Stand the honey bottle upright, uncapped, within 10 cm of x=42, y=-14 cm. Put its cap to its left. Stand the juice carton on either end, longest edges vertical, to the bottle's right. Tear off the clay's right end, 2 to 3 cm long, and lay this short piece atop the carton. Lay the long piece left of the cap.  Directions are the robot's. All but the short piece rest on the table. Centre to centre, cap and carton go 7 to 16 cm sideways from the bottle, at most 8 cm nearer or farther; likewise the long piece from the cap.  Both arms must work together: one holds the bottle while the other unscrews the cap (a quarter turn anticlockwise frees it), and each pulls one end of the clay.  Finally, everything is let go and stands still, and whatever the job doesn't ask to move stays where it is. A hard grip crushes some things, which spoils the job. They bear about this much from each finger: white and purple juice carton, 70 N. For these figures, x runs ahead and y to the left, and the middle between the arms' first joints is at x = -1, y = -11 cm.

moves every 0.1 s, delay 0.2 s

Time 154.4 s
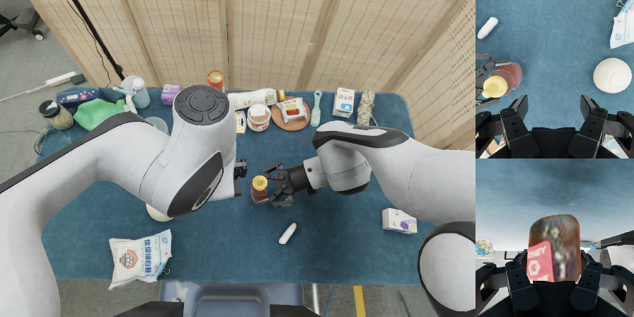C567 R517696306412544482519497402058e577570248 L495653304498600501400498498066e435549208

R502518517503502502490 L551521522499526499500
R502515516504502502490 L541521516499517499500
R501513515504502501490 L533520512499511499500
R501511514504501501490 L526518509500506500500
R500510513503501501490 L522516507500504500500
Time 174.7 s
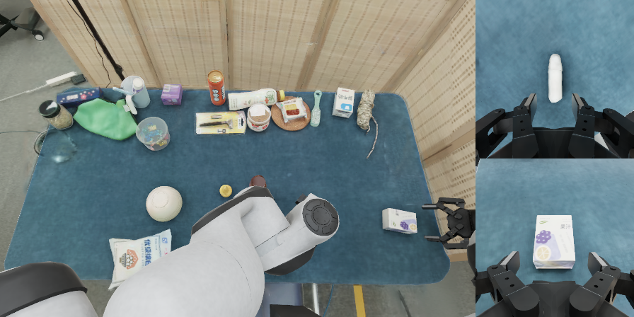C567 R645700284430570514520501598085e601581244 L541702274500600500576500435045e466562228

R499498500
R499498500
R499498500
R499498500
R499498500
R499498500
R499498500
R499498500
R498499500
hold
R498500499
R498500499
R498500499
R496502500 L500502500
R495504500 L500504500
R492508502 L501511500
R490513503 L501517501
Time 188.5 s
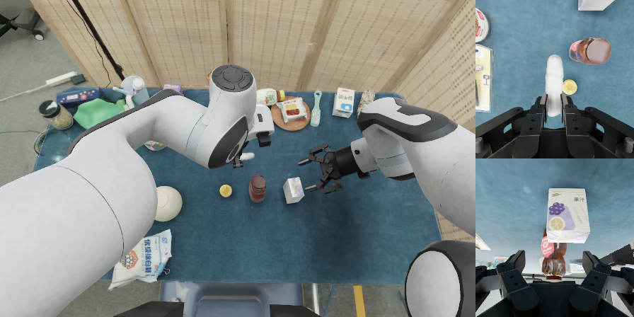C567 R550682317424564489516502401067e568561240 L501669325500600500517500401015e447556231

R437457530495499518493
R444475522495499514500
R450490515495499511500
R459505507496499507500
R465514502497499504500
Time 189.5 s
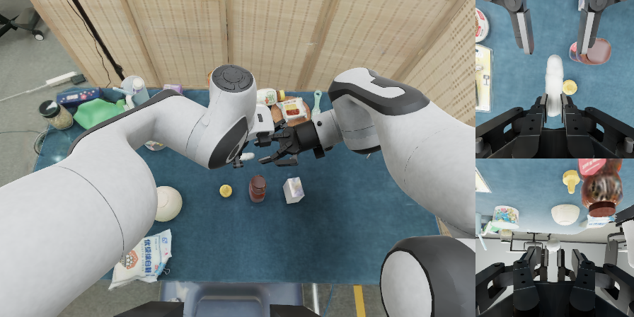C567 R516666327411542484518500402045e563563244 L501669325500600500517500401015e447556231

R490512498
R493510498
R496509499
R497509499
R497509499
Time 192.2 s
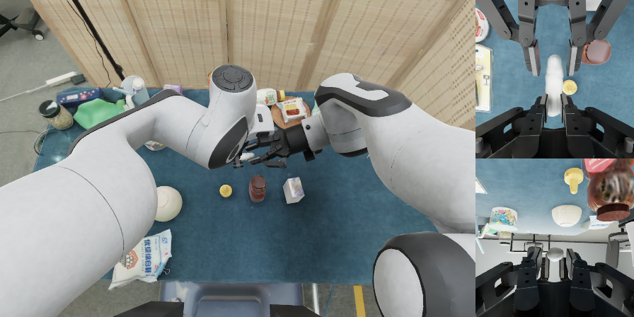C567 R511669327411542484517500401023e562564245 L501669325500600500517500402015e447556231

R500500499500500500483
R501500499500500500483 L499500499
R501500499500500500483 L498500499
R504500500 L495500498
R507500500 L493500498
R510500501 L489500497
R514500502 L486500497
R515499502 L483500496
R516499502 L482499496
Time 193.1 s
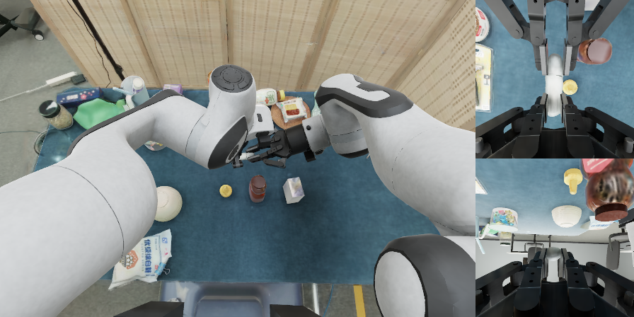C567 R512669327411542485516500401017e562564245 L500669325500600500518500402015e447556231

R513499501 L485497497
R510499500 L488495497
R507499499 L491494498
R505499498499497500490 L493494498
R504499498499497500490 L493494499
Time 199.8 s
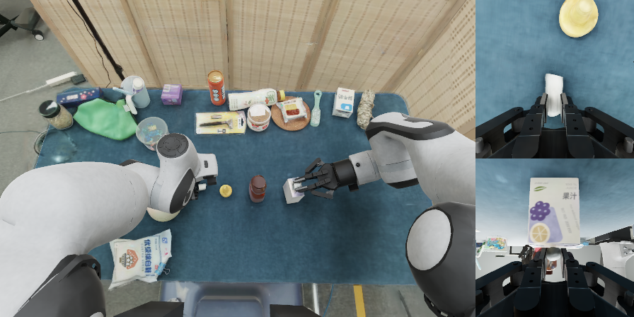C567 R549690310410542485516500401017e576571249 L467712315500600500517500401015e446562245

R500499499500500500528 L500500499500500500530
R500499499500500500527 L500500499500500500529
R499499499500500500519 L500500499500500500521
R501496499500500500510 L500496499500500500512
R503493500 L500491500
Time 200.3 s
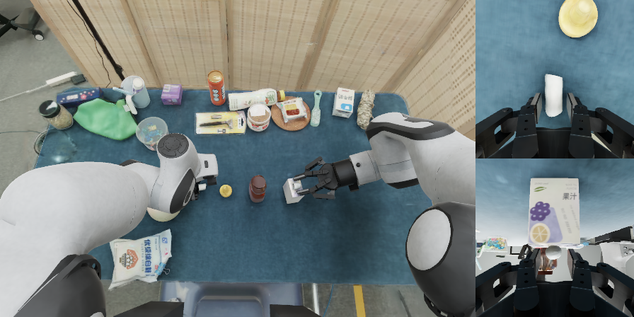C567 R549690310410542485516500401044e576571249 L467713315500600500517500401042e446562245

R508485500 L500479500
R512477501 L500467500
R520466503 L499451499
R527459503 L498439497
R533458503 L497437495
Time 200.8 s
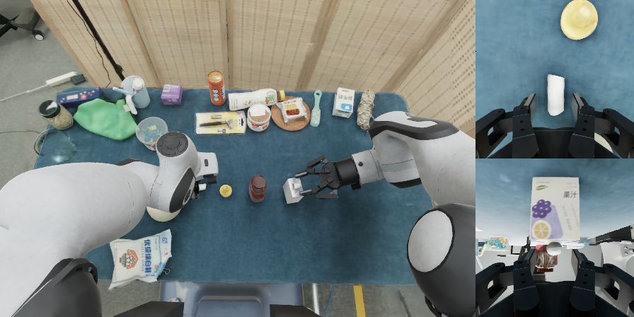C567 R551687311410542486516501401045e576569248 L468708316500600501517501401045e445560241

R536460501 L495440494
R531468499497498499500 L494453493
R524477498497498499500 L493466492
R515486496496498499500 L492480491
R508493495496498499500 L492489491498499503500
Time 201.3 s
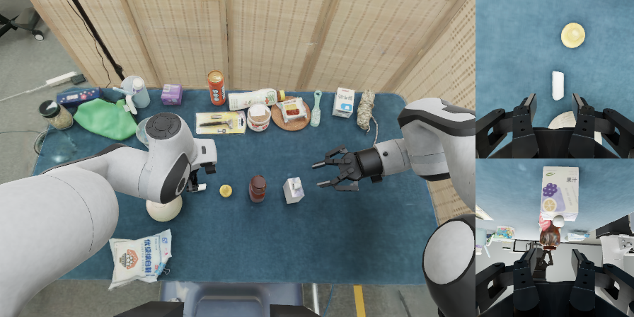C567 R562674314410542488515503401045e577567244 L469690317502600501516501401045e441554231

R504496494496498499500 L492494491498499503500
R503497494496497499500 L492495492498499503500
R503497494496498500500 L493495493499499503500
R503497494496498500500 L493495493
R503497496497498500500 L494494494
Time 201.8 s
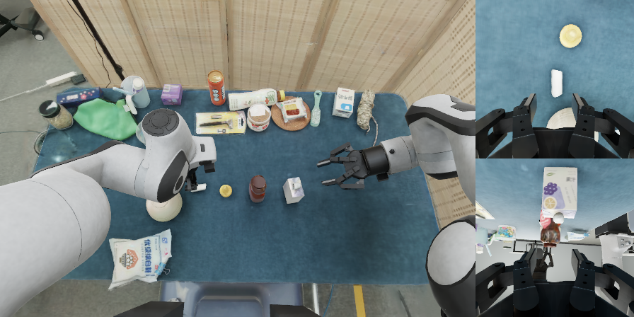C567 R563673314410542487515502401045e578566244 L469689317502600500516500401045e440553229

R503498498 L497495495
L499496496
L501498498
L502500499
L502501500
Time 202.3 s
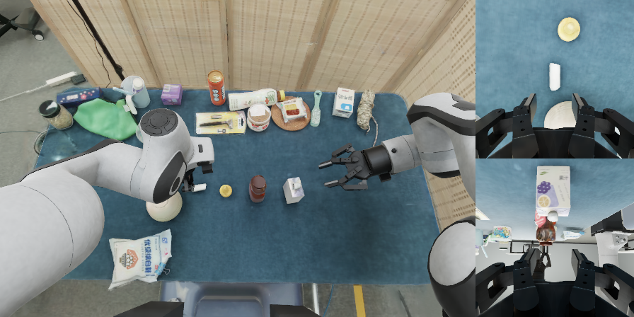C567 R564672313411542485517499401045e578566243 L467687315500600500517500402045e439553227

L501502501
L500502501
L500501502
L500501502
L500501502
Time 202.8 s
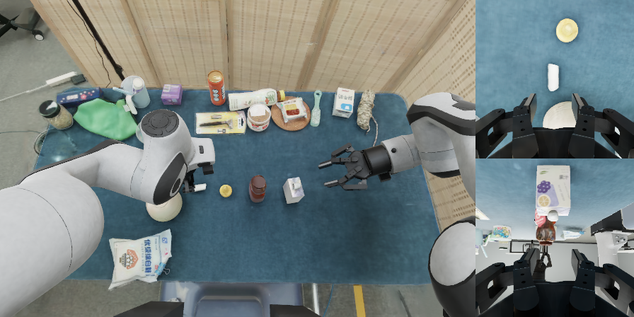C567 R563672313411542484517499401045e578567243 L467687315500600500517500401045e439552227

L500501502
L500501502
L500501502
L500501502
L500501502
L500501502
L500501502
L500501502
L500501502
L500501502
L501500502
L501500502
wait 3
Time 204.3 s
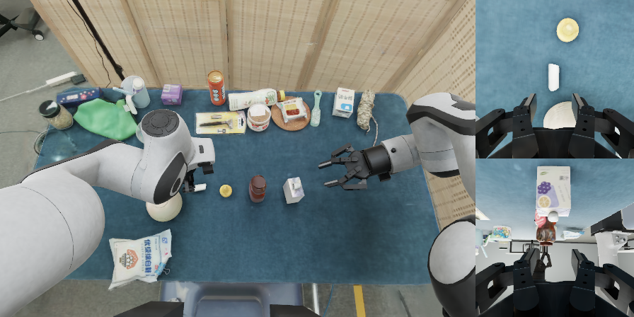C567 R564672313411542484517499401045e579567244 L467687315499600500517500402045e439553227

hold
hold
hold
hold
hold
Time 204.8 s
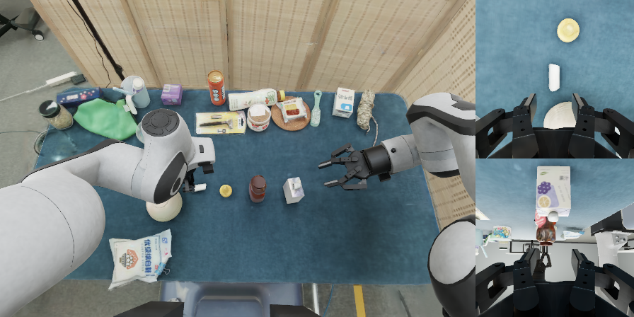C567 R564672313411542484517499401045e579567244 L467687315499600500517500402045e439553227

done
